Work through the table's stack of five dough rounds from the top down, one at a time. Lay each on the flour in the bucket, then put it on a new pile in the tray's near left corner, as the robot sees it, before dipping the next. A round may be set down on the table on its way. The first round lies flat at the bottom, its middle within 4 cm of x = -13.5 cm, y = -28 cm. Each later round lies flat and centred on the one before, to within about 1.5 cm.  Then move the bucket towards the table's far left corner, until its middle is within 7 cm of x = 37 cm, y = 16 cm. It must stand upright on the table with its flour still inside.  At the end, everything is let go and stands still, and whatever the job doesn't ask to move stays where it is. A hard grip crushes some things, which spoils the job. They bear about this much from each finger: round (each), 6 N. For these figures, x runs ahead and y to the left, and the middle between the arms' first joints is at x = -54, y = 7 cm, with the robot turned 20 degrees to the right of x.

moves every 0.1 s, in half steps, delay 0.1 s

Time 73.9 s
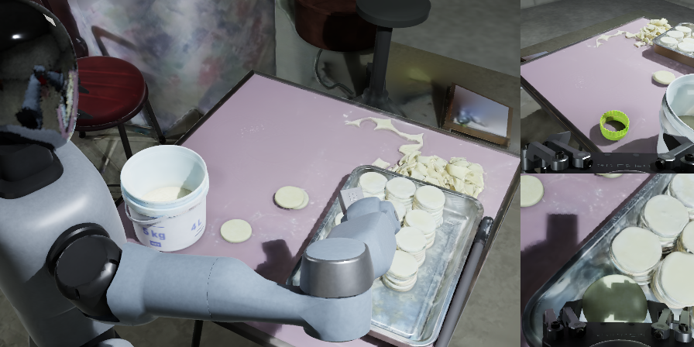C542 R540791499490590543597500524074e523679392 L400750589580557521526500403104e291720498

R495556493e508522517
R502512498
R504498502
hold
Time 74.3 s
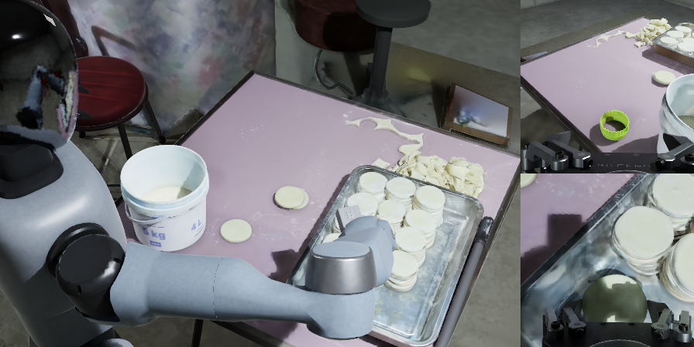C542 R539803498489590542597500524074e525683395 L400750589580557521526500403104e291720498

hold
R500500502500500500511
R500500502500500500511
R500500502500500500508
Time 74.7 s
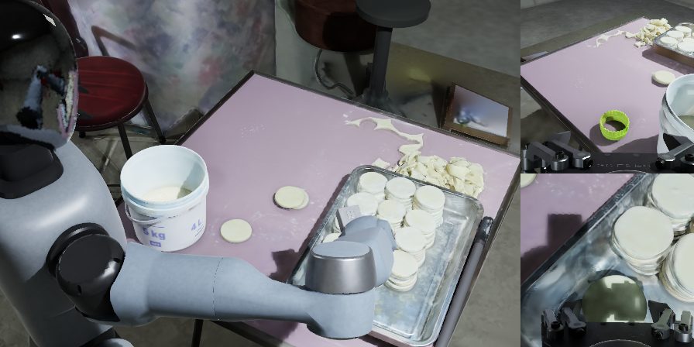C542 R539803499489590542597500524079e525683395 L400750589580557521526500403104e291720498

hold
hold
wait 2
R500484500
R500468500
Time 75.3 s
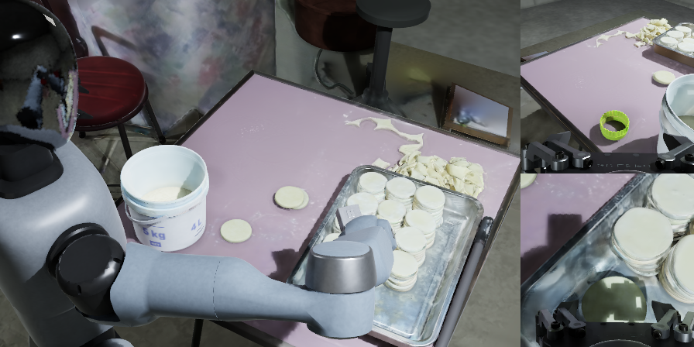C542 R539803499489590542597500524084e525683395 L400750589580557521526500403104e291720498

R498442502
R496428502
R495418508
R491420509e483450490
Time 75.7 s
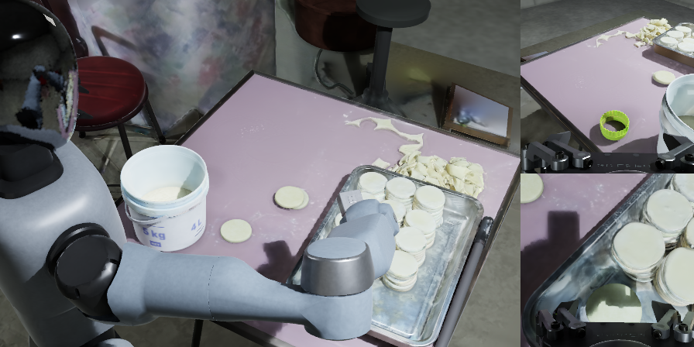C542 R539791499489590542597501524084e523678392 L400750589580557521526500403104e291720498

R491422507e483446494
R492428503
R496458502
R496488500
